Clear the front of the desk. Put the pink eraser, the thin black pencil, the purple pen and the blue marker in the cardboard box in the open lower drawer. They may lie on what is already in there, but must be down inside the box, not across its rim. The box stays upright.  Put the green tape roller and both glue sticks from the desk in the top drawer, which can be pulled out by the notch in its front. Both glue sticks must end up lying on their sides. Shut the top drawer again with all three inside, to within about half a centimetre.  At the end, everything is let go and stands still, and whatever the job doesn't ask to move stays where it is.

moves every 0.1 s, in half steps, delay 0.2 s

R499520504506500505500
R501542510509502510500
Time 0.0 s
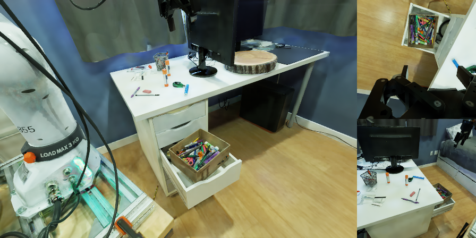C534 R501525401513599505432505573088e401436324

R501568516517502514500
R503586524522502516500
R504596528523502520500
R507598529525502520500
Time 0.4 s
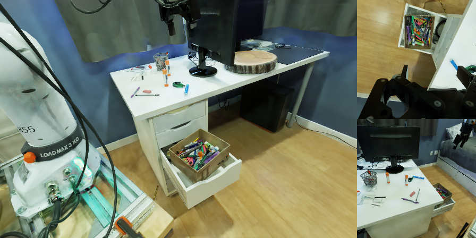C534 R501531401509599510433499574088e403435324

R507598531525502520500
R509598531524502518500
R509598529522502518500
R509598529522502518500
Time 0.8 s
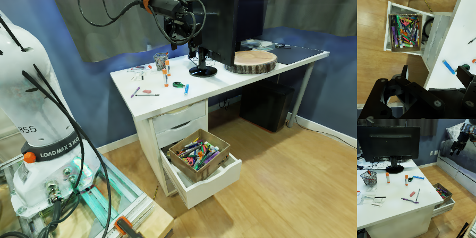C534 R500545405499598522436483575088e411434328

R511598528522504518500
R513598528522504516500
R516600526522504516500
R519600528521502514500
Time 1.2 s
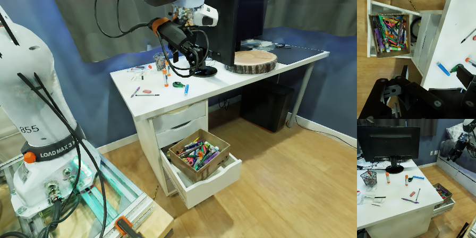C534 R499559408489593534440466573088e421434335

R523598528519502515500
R526600530519502515500
R524600532520500517500
R523600535522500518500
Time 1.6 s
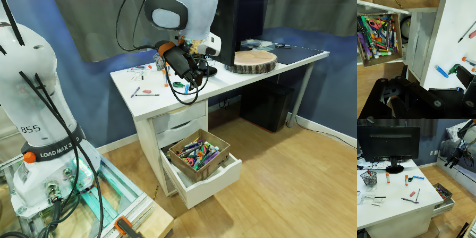C534 R498573411481587545446452570088e431437346

R524600532522502518500
R526602530522502518500
R524602532524502518500
R523604535525502520500
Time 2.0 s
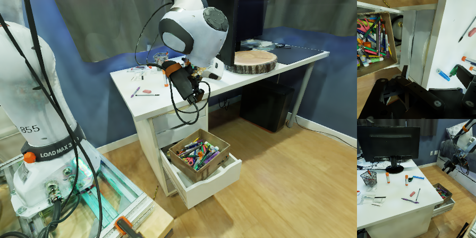C534 R498586414474580554453441565088e442443359

R523604535527502519500
R523604535527502519500
R523606535527502519500
R521604535527502519500
